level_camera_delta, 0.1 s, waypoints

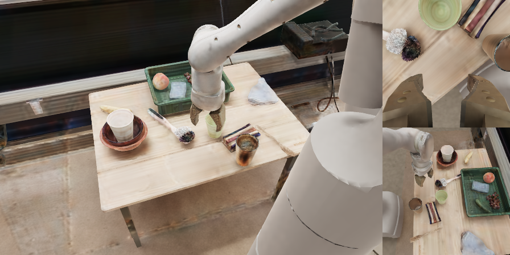R 51 597 582, 3 100 -2, 91 -4 -41, 90. Camera 754, 0 72 69, 100 0 0

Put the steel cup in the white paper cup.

R540500493499501497501
